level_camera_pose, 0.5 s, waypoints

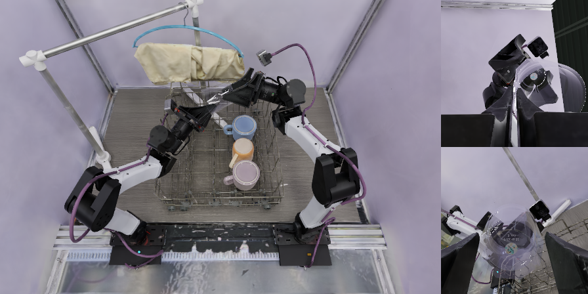R 16 557 514, -96 -26 13, -4 58 81, 86. L -36 616 505, 61 -32 73, -31 -94 -15, 6. Camera 970, -1 87 50, 100 1 0
R504639378404474513496558581086 L491654376561468573469406485006

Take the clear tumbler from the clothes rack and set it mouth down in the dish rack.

R500641377404474513495558581086 L491654376561468573469406485000
